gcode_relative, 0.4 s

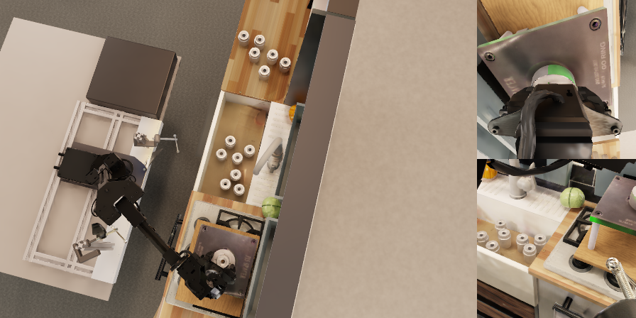R 362 -158 167, 7 32 -95, -95 30 2, 49. Camera 399 -114 1241, -5 20 -98, 97 24 0

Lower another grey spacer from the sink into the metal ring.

G91 G1 X-0.7 Y-0.9 Z12.3 A-10.8 B-3.1 C14.3 S49.8
